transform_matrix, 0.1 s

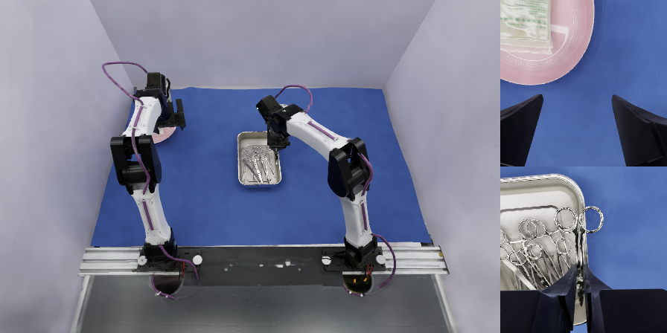R 400 -61 77, 39 -5 -92, -2 -100 4, 10. L 471 347 99, 42 8 -90, 20 -98 1, 86. Camera -176 54 952, 49 -2 -87, 0 -100 2
right matrix: 0.919 -0.021 0.393 0.400 -0.004 -0.999 -0.046 -0.061 0.393 0.041 -0.918 0.077; gripper: 0.010
left matrix: 0.885 0.200 0.420 0.471 0.183 -0.980 0.080 0.347 0.428 0.006 -0.904 0.099; gripper: 0.086

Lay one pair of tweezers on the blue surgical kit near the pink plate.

right matrix: 0.902 0.003 0.432 0.403 0.005 -1.000 -0.004 -0.101 0.432 0.006 -0.902 0.105; gripper: 0.000
left matrix: 0.867 0.255 0.429 0.463 0.230 -0.967 0.109 0.313 0.442 0.004 -0.897 0.100
